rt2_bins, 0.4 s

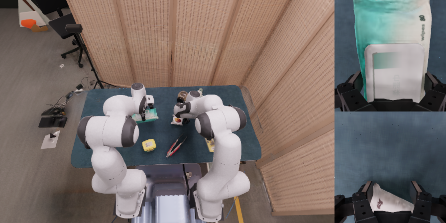R 540 -104 23, -3 11 -99, -99 -17 1, 52. L 498 213 135, 0 -1 -100, -97 -25 0, 79. Camera -147 33 1242, 53 0 -85, 4 -100 2

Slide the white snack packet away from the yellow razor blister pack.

0 120 172 128 127 128 128 99 128 128 128 128 128 128 137
